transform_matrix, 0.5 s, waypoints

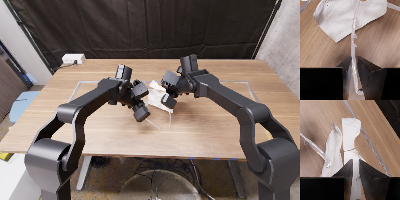R 563 -31 137, 61 44 -65, 78 -46 42, 7. L 501 88 88, 41 -42 -81, -84 -51 -16, 6. Camera 48 28 607, 68 3 -73, 3 -100 -2
right matrix: 0.115 0.780 0.615 0.563 0.770 -0.461 0.441 -0.031 0.627 0.423 -0.654 0.137; gripper: 0.007
left matrix: 0.350 -0.843 0.408 0.501 -0.749 -0.513 -0.419 0.088 0.563 -0.159 -0.811 0.088; gripper: 0.006

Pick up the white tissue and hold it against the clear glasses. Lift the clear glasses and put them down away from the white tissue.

right matrix: -0.044 0.829 0.558 0.560 0.811 -0.296 0.504 -0.019 0.583 0.475 -0.659 0.147; gripper: 0.000
left matrix: 0.232 -0.901 0.367 0.508 -0.797 -0.392 -0.458 0.070 0.557 -0.186 -0.809 0.090; gripper: 0.000
